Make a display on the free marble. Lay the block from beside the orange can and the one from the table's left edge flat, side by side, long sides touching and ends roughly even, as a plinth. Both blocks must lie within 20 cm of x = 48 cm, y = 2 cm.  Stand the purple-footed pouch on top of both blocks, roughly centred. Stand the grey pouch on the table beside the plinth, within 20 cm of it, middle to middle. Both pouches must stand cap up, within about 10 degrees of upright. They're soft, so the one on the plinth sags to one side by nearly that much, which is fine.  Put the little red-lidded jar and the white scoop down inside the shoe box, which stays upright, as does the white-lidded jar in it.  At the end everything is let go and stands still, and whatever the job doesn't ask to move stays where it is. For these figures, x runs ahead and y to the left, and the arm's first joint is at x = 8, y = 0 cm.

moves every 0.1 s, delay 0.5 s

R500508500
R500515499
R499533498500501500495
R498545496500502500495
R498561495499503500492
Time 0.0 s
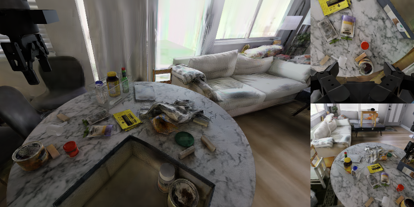C534 R417540347500600501525501403085

R498567494499503500500
R497571494499503501493
R497571494500503501500
R497571495499503501495
R497570495499503501500
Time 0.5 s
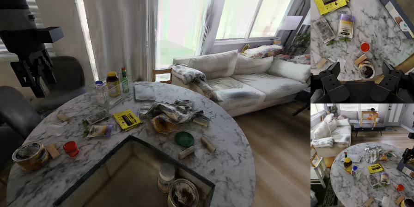C534 R417552347500600501524501403080

R496560495499503501500
R496550495
R497532496
R497521497
R498509498
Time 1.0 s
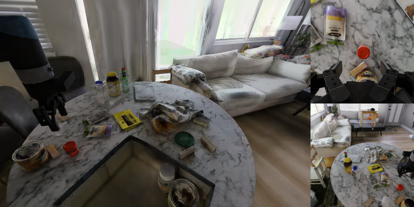C534 R417583345501600501519500402071

R497506498
R497503498
R497503498
R498502499
R498502499
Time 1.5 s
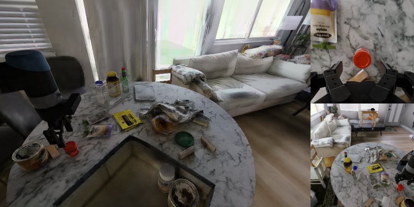C534 R416599344501600500517500401071

R498502499
R499501499
hold
hold
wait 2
R500508500
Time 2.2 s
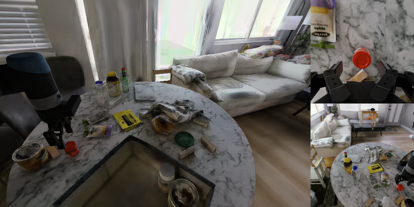C534 R416600344500600500517500401071

R500517500
R500523500
R500523500
R499523500
R499523500
R499520500
R499518500
R499511499
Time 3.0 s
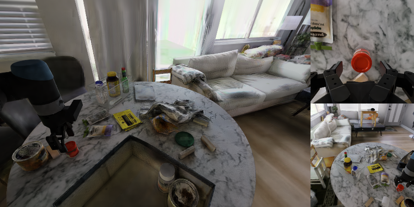C534 R416606344500600500517500401071

R499505499
R499500500500501500460
R499499500500501500460
R499498500500501500460
R500498500500500500460
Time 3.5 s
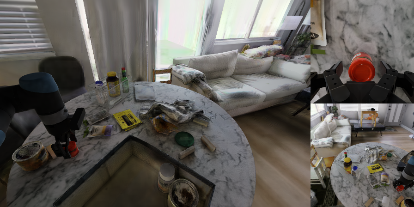C534 R416615344500600500517500401071

R500499500500500500460
R501499500500500500460
R501499500500500500460
hold
hold
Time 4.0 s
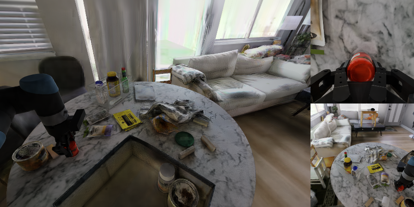C534 R415615343500600500516500401041

hold
R504491499
R507483496
R516467491
R523457486
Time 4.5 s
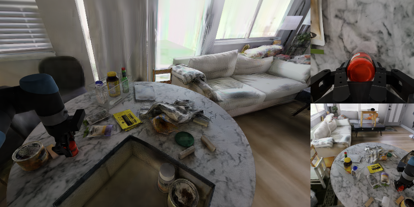C534 R415615343500600500516500401041

R534449481500498499490
R539448477500496499490
R545451473500494500490
R547454471500492500490
R551460469500491500490
R552463468500491500490
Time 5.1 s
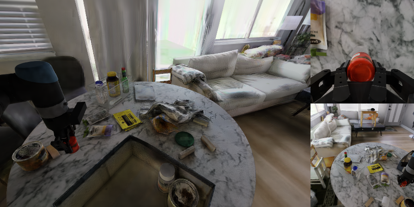C534 R422603340500600500516500401041

R556472466500490500490
R557479465500489500490
R559496464500490500490
R559509464500492501490
R555528466500496501490
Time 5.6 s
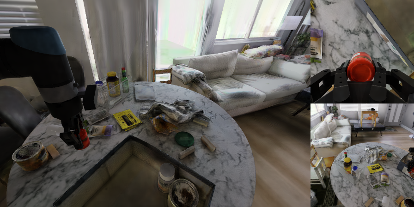C534 R442582327500600500527500404041

R551538469
R543550473
R540554476
R531551481
R525545484
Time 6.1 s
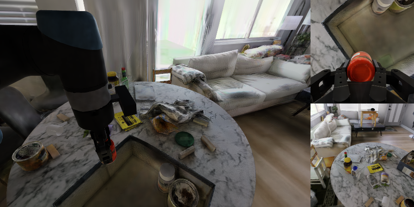C534 R469578310500600500541500409041

R515530490
R510520493
R505508498
R502505499
hold
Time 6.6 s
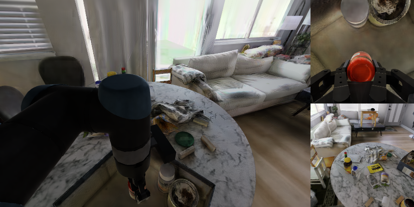C534 R487599299500600500541500409041

hold
hold
hold
hold
hold
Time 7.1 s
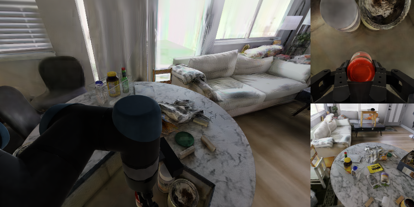C534 R491605297500600500541500409041

hold
R500507500
R500513500
R500518500
R499519500
R499516500
R499513500
R499507500
R498504500
